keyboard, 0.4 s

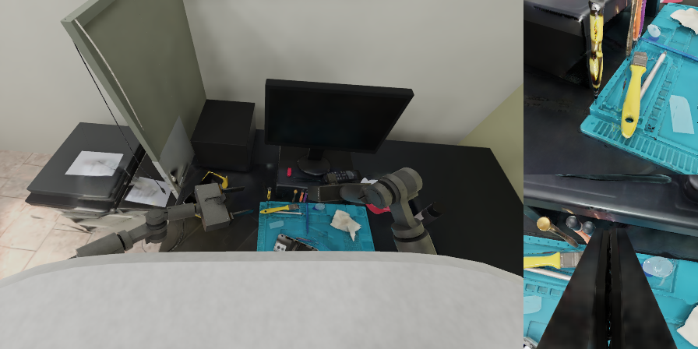R 211 707 411, -16 83 53, 99 10 13, 0. L -64 772 406, 88 31 36, 38 -1 -93, 94. Base. Camera 909, 0 83 56, 100 0 0

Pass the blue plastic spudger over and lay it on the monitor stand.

R> z28
